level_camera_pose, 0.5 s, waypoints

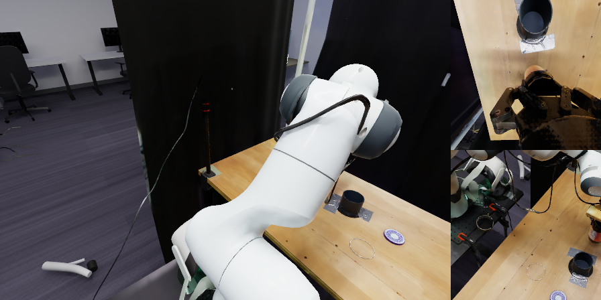R 415 613 811, -2 100 -1, -78 -2 -62, 72. Camera 722, 0 53 85, 100 0 0
R604653453498600499422498438072

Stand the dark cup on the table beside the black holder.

R605657454500600500422500438031
